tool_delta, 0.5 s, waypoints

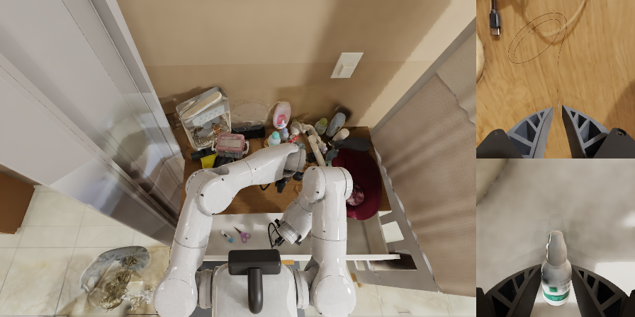R 213 1197 164, 6 100 6, -69 0 72, 30. L 159 989 345, 0 100 0, -21 0 -98, 20. Camera 1031, -2 90 43, 100 2 0

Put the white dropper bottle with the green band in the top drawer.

R500499508500500500515 L500500500500500500501
